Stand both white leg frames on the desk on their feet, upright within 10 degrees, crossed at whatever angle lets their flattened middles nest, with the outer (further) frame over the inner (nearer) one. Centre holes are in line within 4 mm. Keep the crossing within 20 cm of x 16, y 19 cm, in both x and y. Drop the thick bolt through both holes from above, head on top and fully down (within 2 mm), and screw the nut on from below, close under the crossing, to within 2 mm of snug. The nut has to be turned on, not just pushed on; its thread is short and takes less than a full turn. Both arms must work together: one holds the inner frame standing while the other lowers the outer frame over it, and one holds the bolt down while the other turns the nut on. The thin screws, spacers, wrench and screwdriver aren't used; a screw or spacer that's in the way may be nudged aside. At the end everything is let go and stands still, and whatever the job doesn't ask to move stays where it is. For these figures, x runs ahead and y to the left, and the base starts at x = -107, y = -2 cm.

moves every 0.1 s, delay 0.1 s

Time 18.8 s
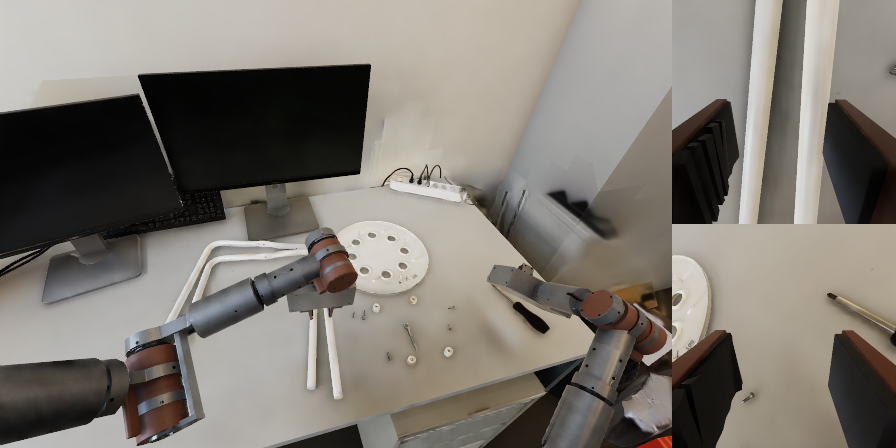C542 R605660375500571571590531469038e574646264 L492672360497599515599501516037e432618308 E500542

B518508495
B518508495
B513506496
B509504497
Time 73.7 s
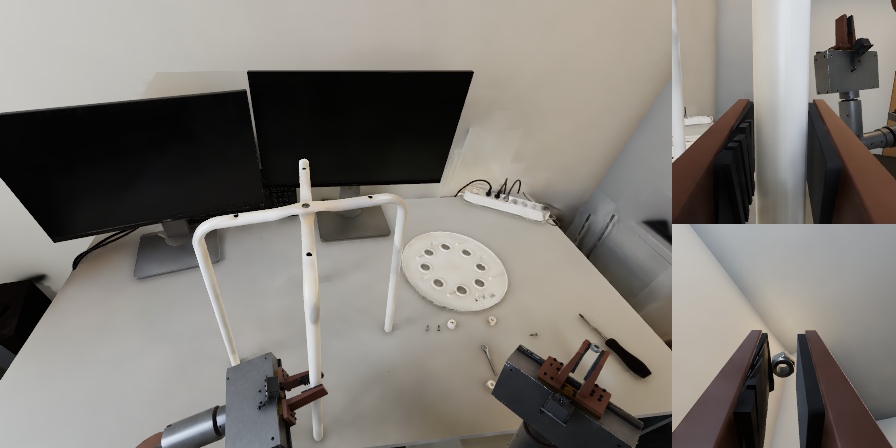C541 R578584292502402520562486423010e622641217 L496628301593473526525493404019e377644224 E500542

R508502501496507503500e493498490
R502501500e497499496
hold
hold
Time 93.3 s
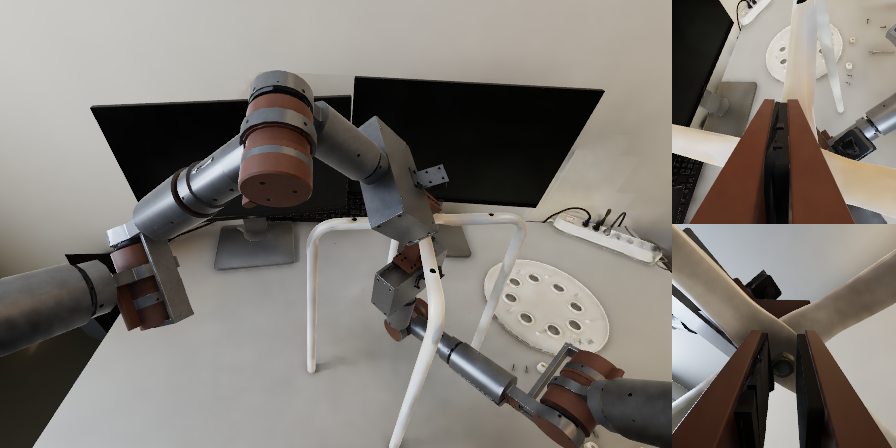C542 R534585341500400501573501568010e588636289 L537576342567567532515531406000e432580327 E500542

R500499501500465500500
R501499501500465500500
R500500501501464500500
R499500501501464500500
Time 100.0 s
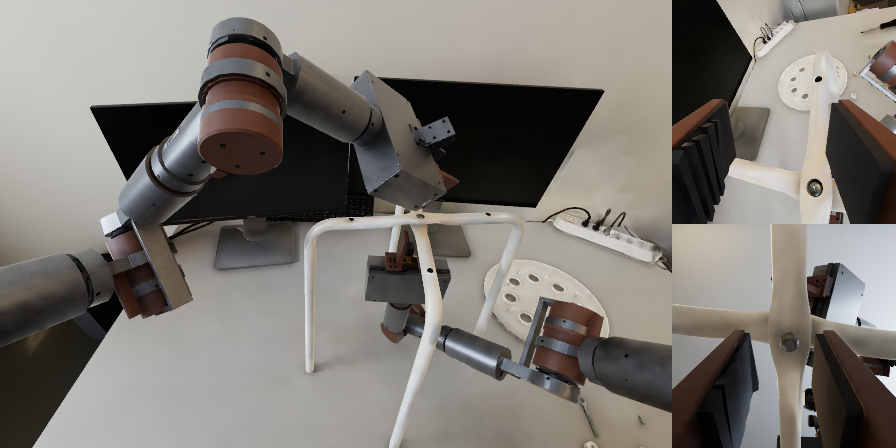C542 R534591341500400500400500506024e588627301 L537559342575556535518533407040e432576328 E500542

R515507483500502501500e522511493
R521511475e530514488
R526513468499501501500e538516484
R532512461498501502500e544516480
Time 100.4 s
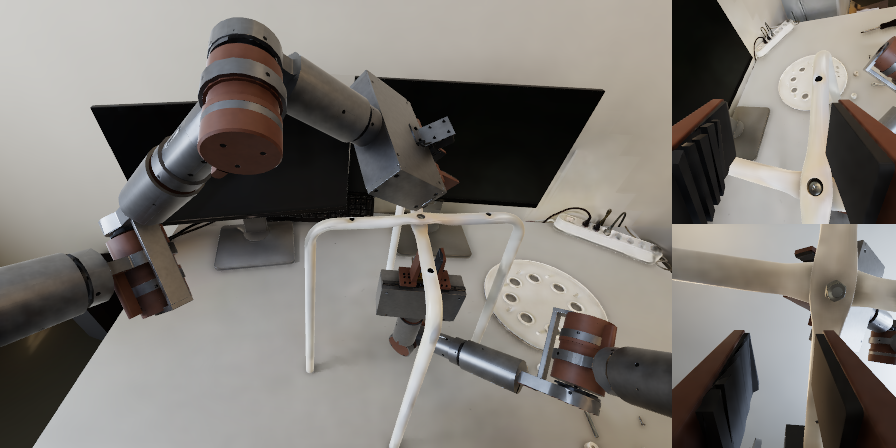C542 R541594333502400499400498508024e598632297 L537559342575556535518533407040e432576328 E500542

R535511457496501501500e549514477
R539508454494501501500e553512474
R540503453493500503500e551508473
R541501454491500502500e549504473
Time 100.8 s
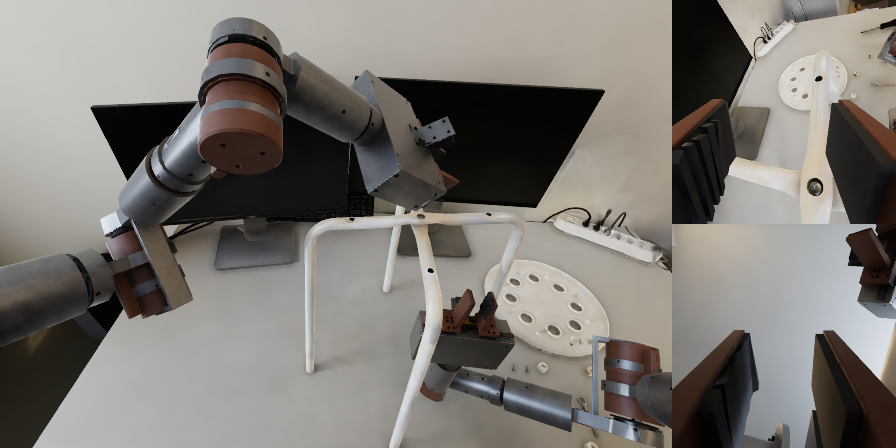C542 R556597314505400506401496510024e618637287 L537559342575556535518533407040e432576328 E500542

R538496459490500502500e546500475
R534494466490500501500e539498477
R530493472491500501500e533496480
R522494481493500501500e524496486
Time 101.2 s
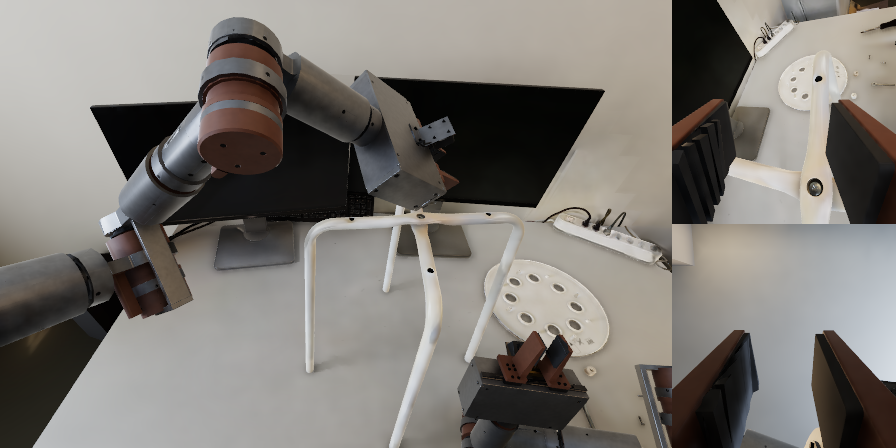C542 R571595297508402520401494511024e636638277 L537559342575556535518533407040e432576328 E500542

R513496490496500500500e513497492
R505498496e505499497
hold
hold
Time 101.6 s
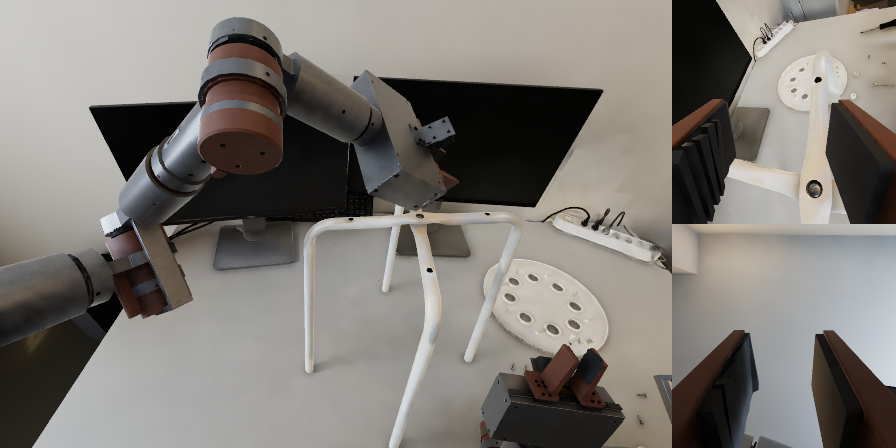C542 R576594293509403525401494512024e642636274 L537559342575556535518533407040e432576328 E500542

hold
hold
hold
hold
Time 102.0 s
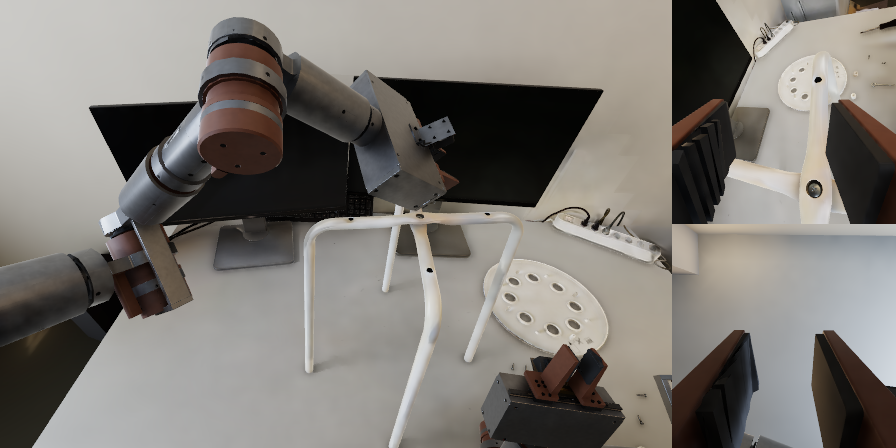C542 R576594293508403525401494512024e642636274 L537559342575556535518533407040e432576328 E500542

hold
hold
hold
hold
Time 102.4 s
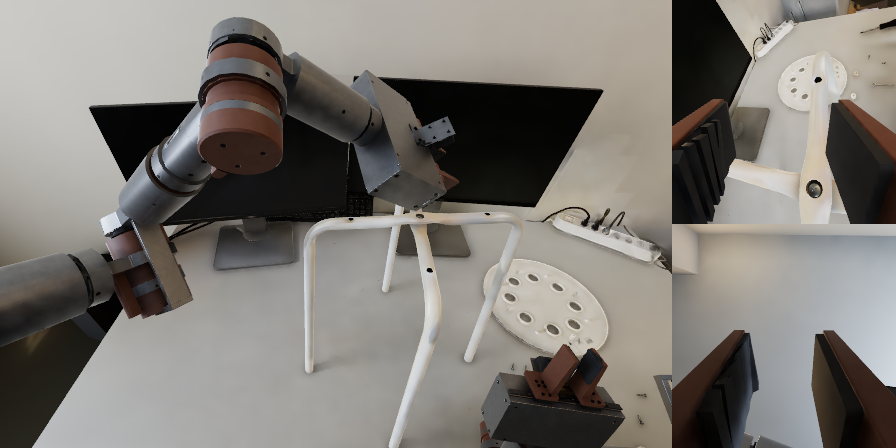C542 R576594293508403525401494512024e642636274 L537559342575556535518533407040e432576328 E500542

hold
hold
hold
hold
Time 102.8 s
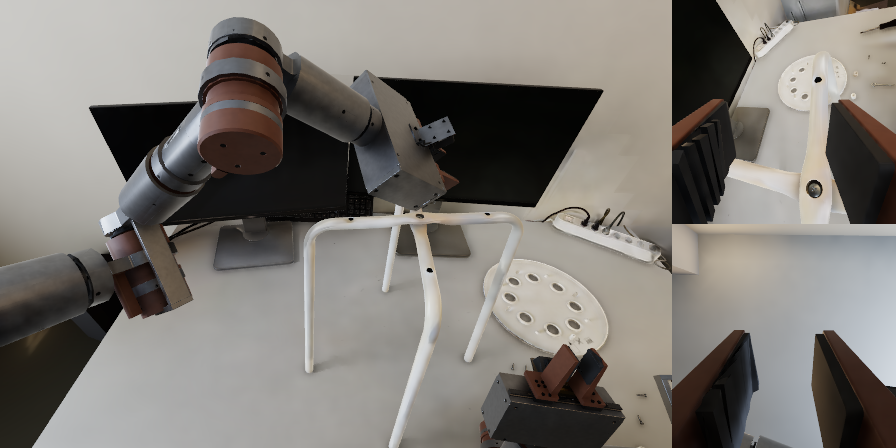C542 R576594293508403525401494512024e642636274 L537559342575556535518533407040e432576328 E500542

done
